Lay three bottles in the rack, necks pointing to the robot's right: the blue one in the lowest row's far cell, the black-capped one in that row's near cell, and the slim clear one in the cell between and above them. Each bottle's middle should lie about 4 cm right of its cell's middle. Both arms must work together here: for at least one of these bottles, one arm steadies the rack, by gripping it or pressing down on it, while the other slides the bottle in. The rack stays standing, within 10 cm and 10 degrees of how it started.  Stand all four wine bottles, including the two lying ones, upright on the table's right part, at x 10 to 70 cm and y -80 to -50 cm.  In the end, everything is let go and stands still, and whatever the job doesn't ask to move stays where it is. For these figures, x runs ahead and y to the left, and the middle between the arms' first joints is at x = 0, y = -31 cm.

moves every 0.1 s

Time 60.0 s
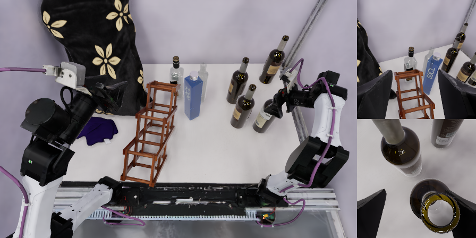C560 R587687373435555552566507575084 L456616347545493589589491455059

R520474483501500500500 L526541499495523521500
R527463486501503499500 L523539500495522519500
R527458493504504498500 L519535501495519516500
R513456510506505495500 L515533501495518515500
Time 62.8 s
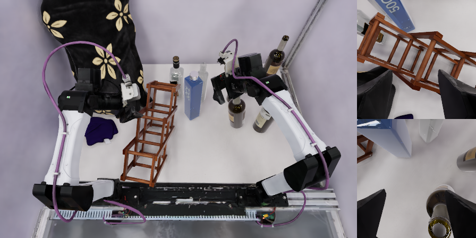C560 R537676381456567559583505556084 L462666356580552530522521405059

R467483517514508505500 L503515492499515503500
R463485517513507505500 L503516493498516503500
R465484516513506505500 L503514493498514502500
R471485517512505505500 L503513493498514502500
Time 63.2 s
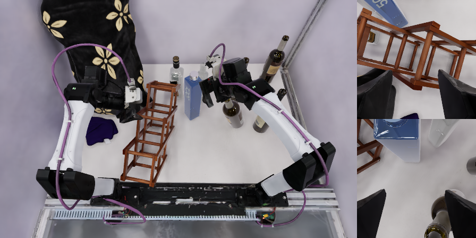C560 R527679379457567561584504555084 L461673357580557519509521403059

R478485517512504505500 L502511492498513502500
R479484515512502505500 L502510493497512501500
R479484514511501505500 L502510493497510501500
R480483514511501505500 L502508492497509501500
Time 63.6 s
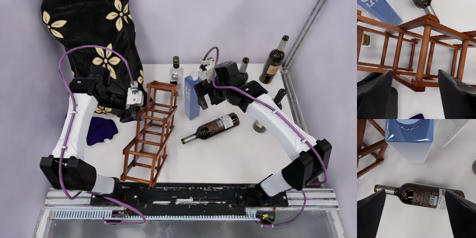C560 R523681378458568560584504555084 L461677358580560512499521402059

R485481516511502505500 L502503492497507500500
R489479518511502505500 L501503493497505500500
R491477518512503505500 L501503495496504500500
R492477518512503506500 L501505495495503500500
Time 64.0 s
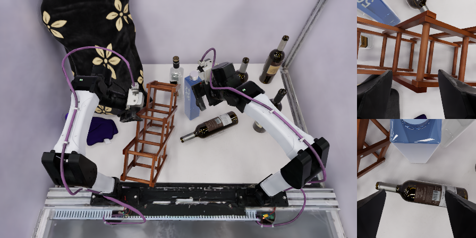C560 R521682378458568560583503555084 L461679359579560508495521402059

R492476518512503506500 L501506496494503500500
R492476518512502506500 L500504495495503500500
R492477516511502505500 L501501494496502500500
R493480514510501505500 L501498492497502500500
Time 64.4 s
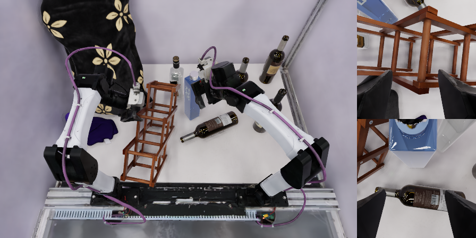C560 R521680380458565563584502554084 L461681360579561506493518402059

R494482510508500504500 L501496492497501500500
R495485508506500504500 L501496492497501499500
R497489504504500503500 L501496492496501499500
R499492502 L501497492496501499500
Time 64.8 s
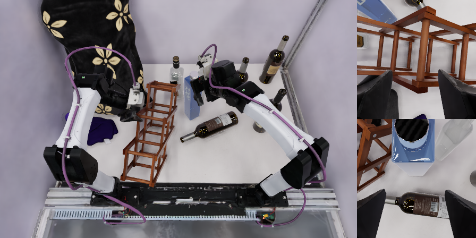C560 R519678383456560567584502553084 L461681359579562505492518402059

R500494500 L501498494497501499500
R501496499 L501499496
R501496499 L501500498
R501497499
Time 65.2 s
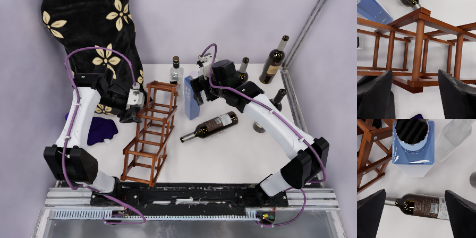C560 R519677383456560567584502553084 L461681358578562503492515402059

R501497499 L502499501
R501497498 L502499501
R501497498 L502499501
R500498499 L501499501
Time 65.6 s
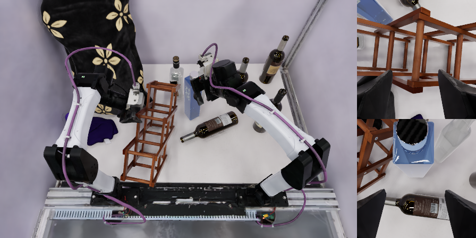C560 R519676383456559568584502553084 L461681358579562503492515402059

L501499501
hold
hold
R500502499
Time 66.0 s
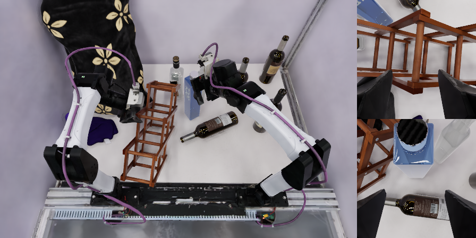C560 R519676383456558568584502553084 L461681358579561503492515402059

R500503499
R500503499
R500503499
R500503499
R500503500
R500502500
R500502500
R494506510501501500500 L504503500501503500500
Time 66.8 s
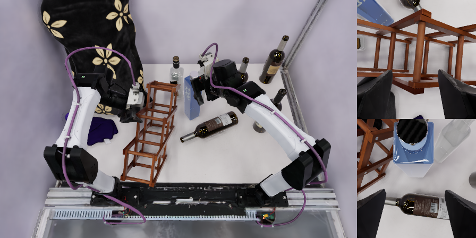C560 R519676383456559568584502553084 L461681358579561503492516402059

R487510520502502501500 L507506501502506500500
R481518530 L516513502502507500500
R476524537 L525520501501508499500
R481518532503501501500 L524519500500507499500
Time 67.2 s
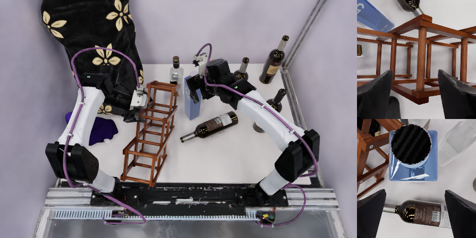C560 R515683389457561566585502553084 L466683359580561500485519403059

R482516531504501502500 L523520498499504500500
R482513531504501502500 L523519499498500500500
R483513530504501502500 L522521493496500500500
R486516527502501500500 L518517489496501501500
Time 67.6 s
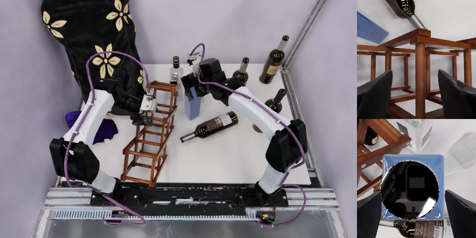C560 R511689396457561566585503553084 L473690358580560495482516403059

R492511518 L510508492
R495502512503501501500 L504503494
R497496509504501501500 L501502495
R497496507504501501500 L500502495
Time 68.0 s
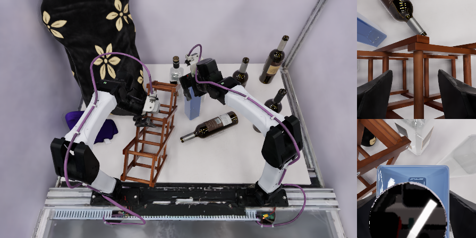C560 R509692397457562566585503553084 L474690357580560494481516403059

R498497507503501501500 L500502494
R498497507503501501500 L500502494
R499498507503501501460 L500502494499499501460
R499499505502501500460 L500502496500500501460
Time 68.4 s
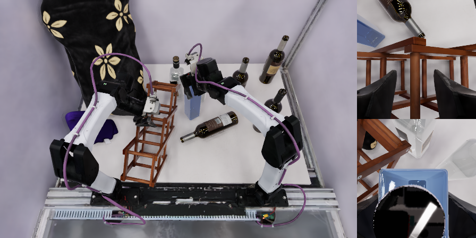C560 R509691399456560567585503553067 L475691356580560494482515403034

R500501503501501500460 L499502499500500501460
R500502502501500500460 L499502501500500501479
R500502502501500500460 L499502501500500501485
R500502502501500499460 L499502501500500501488
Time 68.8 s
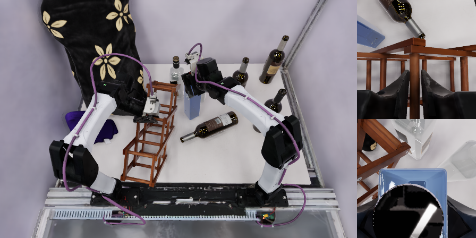C560 R509691399456560568585502553060 L475690356580560494482516403013

L499502501500500501488
L499502501500500501488
R501493500 L499502501
R501485500 L499502501
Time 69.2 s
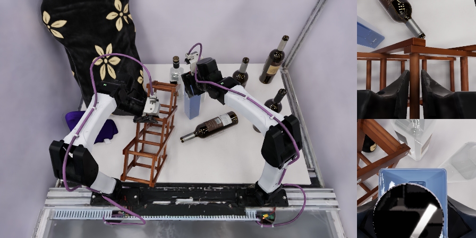C560 R509691400457559568585502552060 L475690356580560494482516403013

R501480500 L499502501
R502477499 L499502501
R503474497 L499502501
R502471497 L499502501
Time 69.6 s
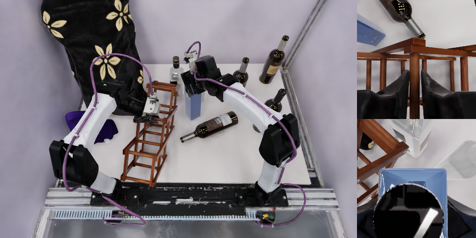C560 R509690399459563566586501552060 L475690356580560494482516403012

R500468499503499502490 L499502501
R498465500504499503490 L499502501
R497463502505499504490 L499502501
R496460502506499505490 L499502501
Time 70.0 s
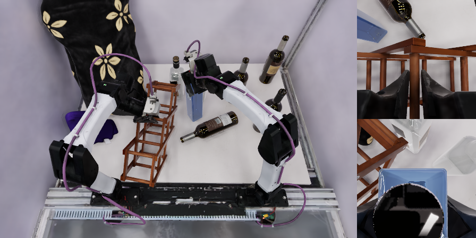C560 R510690399461566564586501552060 L475690356580560494482516403012

R496461502507499505490 L499502501
R496463502507499505490 L499502501
R496466502507499505490
R497468502507499505490
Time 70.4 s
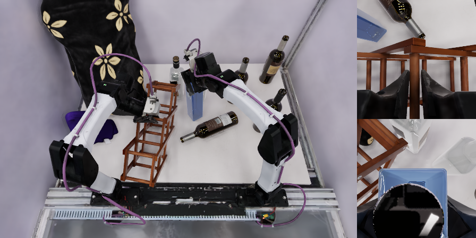C560 R510688398461566564586501551060 L475690356580560494482516403012

R496468503507499506490
R496467503507499506490
R496468503507499506490
R496473502506499505490
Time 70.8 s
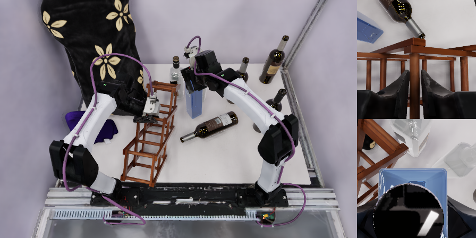C560 R509685400460563566586501551059 L475690356580560494482516403012

R497481500504499504490
R498486498503499503490
R499487498503499503490
R499488498503499502490
